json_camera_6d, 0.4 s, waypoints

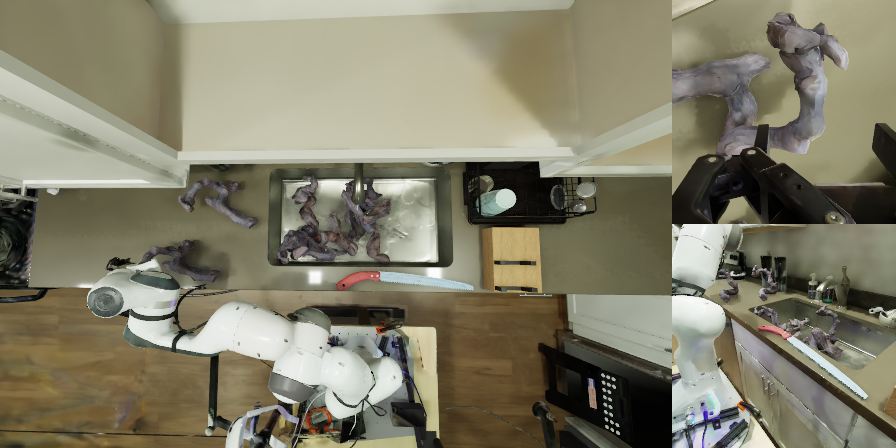R -634 135 956, -38 -11 92, -83 -40 -39, 76. Camera 1150, -6 -10 -99
{"arm": {"position": [-0.634, 0.135, 0.956], "rotation": [-0.412, 0.909, -0.062, -0.830, -0.402, -0.386], "gripper": 0.076}}

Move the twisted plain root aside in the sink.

{"arm": {"position": [-0.610, 0.139, 0.956], "rotation": [-0.356, 0.933, -0.042, -0.857, -0.344, -0.384], "gripper": 0.075}}
